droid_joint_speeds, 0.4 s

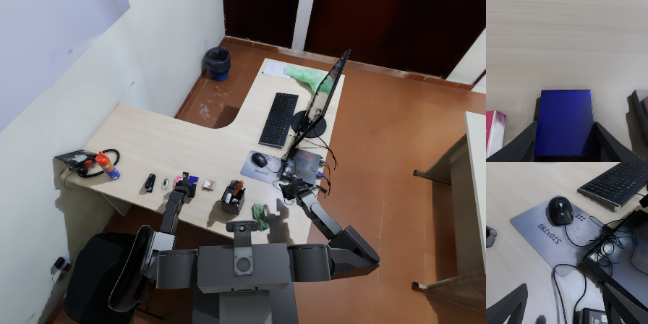R joints -13 46 30 -111 -45 -12 36, 451 -227 131, 78 35 -52, 41 -91 1, 67. L joints 16 -25 -14 79 27 -9 -34, 532 260 15, 79 -24 -57, -29 -96 0, 49. Camera -189 3 1321, 54 -2 -84, -4 -100 -1

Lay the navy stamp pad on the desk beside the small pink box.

[0.02, -0.01, -0.02, 0.00, 0.01, 0.01, 0.00, 0.33, 0.00, 0.00, 0.01, 0.00, 0.00, -0.01, 0.00, 0.94]
